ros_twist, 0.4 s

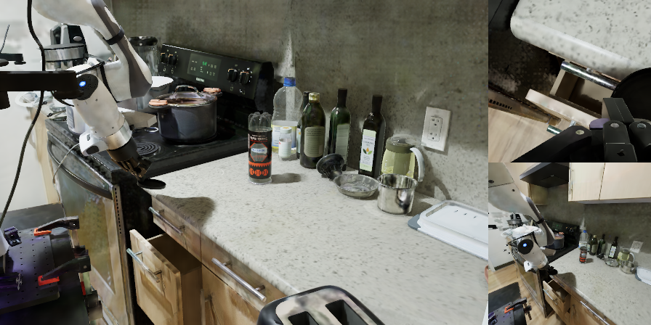R 408 189 514, 39 35 -85, 58 -81 -6, 1. Camera 162 -957 996, 42 83 -36, 89 -45 -1

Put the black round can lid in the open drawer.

twist: {linear: {x: -0.005, y: -0.029, z: -0.230}, angular: {x: -0.06, y: 0.13, z: -0.09}}
gripper: {position: 0.000}
